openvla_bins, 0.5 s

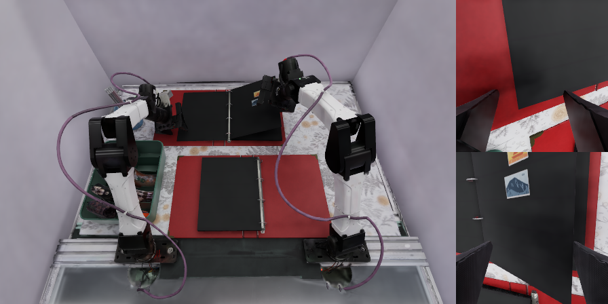R 165 -184 951, -21 -10 97, 95 21 23, 93. L -210 -94 1014, 43 9 90, 90 -17 -41, 80. Camera 852, -2 -52 -86

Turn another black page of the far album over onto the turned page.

74 115 96 165 135 142 180 121 112 113 129 128 123 221
